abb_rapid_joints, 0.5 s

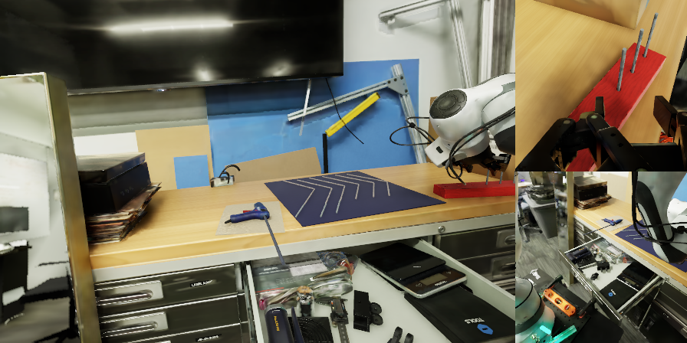R joints -37 22 0 -114 -98 150 -55, 529 -482 88, 20 -79 -58, -97 -24 0, 48. Camera 73 357 298, 92 -31 -23, -33 -94 -7
MoveAbsJ [-37.5,22.1,0.0,-114.1,-98.4,149.6,-55.3], vmax, fine, tool0;
g_MoveTo 48.3;

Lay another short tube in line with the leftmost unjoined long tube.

MoveAbsJ [-39.5,28.7,-0.1,-107.2,-99.4,150.9,-56.2], vmax, fine, tool0;
g_MoveTo 27.7;
